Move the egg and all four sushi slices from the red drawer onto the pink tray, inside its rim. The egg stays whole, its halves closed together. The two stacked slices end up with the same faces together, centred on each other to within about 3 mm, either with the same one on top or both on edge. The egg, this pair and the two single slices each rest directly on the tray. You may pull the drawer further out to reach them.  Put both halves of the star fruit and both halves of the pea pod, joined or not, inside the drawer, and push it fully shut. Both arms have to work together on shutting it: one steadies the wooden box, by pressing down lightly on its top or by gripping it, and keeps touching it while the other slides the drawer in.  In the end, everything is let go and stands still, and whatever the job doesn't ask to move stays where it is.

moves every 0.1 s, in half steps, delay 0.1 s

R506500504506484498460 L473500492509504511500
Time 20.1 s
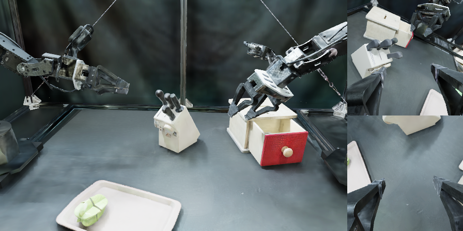C524 R538567403436573523568540562068 L473552412597524509519458411069

R512500505510470495460 L447502483518510525500
R515496509510466495460 L429506478522514531500
R514496507508466496464 L423510479522516533500
R508496502502478498476 L445508483517512523500
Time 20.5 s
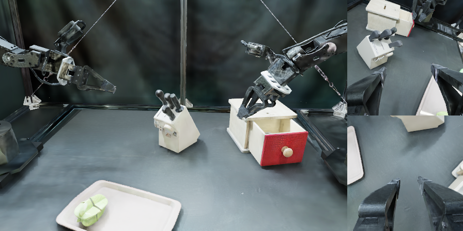C524 R540568405435575516555531578015 L464552410593536507518469407069

R508498502500480498494 L443510485515512521500
R510498499504474496500 L435512486517514523500
R508496503504478498500 L441512488515512521500
R506494504504478498500 L437516488515512521500
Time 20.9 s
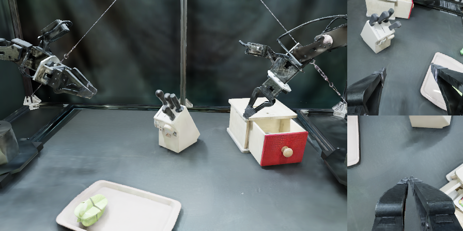C524 R543568405436576508541525588000 L453554407588547504514481403069

R506492504506474498500 L431518488515514523500
R504492504504478500500 L437516490513512519500
R502490506504476500500 L435518492513512519500
R502486506506472500500 L429522490515516521500
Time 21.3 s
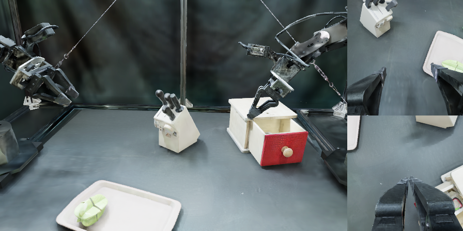C524 R545569406438578501526519594000 L441557405582557502509491401069

R502488506506476498500 L437520492513514519500
R504490506506474498500 L464514496509508513500
R506490506510466495500 L486504499504502506500
R509490509510462495500
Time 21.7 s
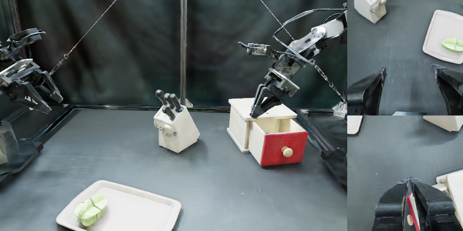C524 R548569406441580494508513599000 L432560404576564500502497400069

R511490509510460495500 L500498502
R511490509510462495500 L502498504
R510492507510460495500 L502498504
R510492507512460495500 L502498504
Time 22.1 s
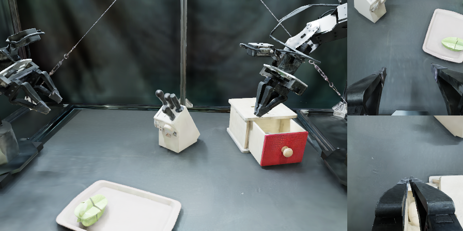C524 R551569408447584486483505598000 L431560404576565500502498400069

R511490509512460493500
R511490509512460493500
R511492509512460493500 L502496500
R511492511512460495500
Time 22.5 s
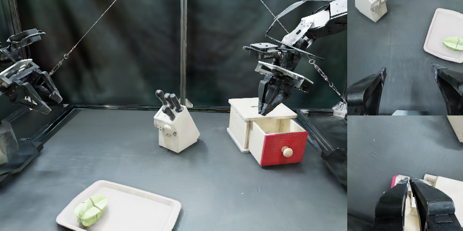C524 R554569409456588481458499591000 L431561404576565501503498400069

R511492511512460493500
R513492511512460493500 L500496500
R513494509512458493500 L500496500
R513494509512460493500
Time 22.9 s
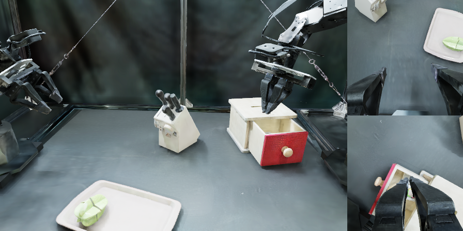C524 R557569411466591478435494576000 L432560404576565501503498400069

R513492509512460495500
R513492509514458495500
R513494509514458493500
R513494509514458493500
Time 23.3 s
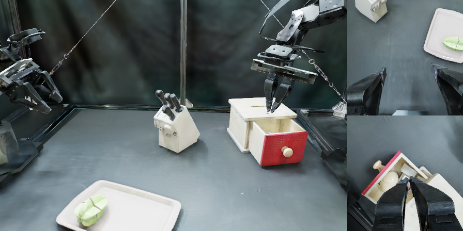C524 R561569413476594478418492556000 L432560404576565501503498400069

R510494507512458493500
R510494505512456493500
R510494505512456493500
R512494505514456493500
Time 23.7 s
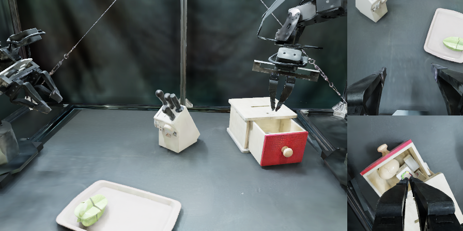C524 R565569415486597481406492532000 L432560404576565501503498400069

R512494505514458493500
R510494505512460493500
R508492505512462495500
R506492502510470495500
